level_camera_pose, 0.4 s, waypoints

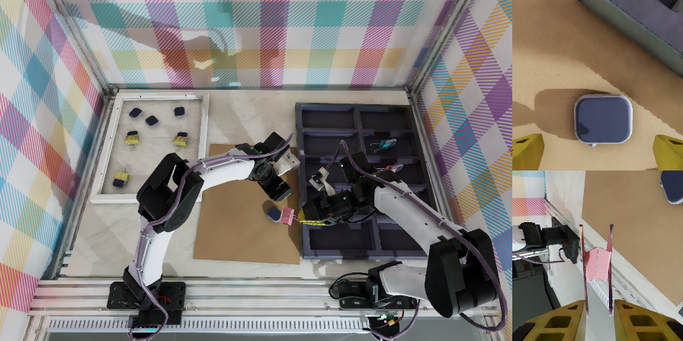R 117 812 333, -83 55 -14, 53 84 14, 16. L 53 921 496, 31 93 22, 57 0 -82, 73. Camera 960, -1 86 51, 100 1 0
R529703333417555486553584514016 L513730374531593522557500418073

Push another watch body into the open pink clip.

R529703334418555486554583514000 L514736374529594519557499418072
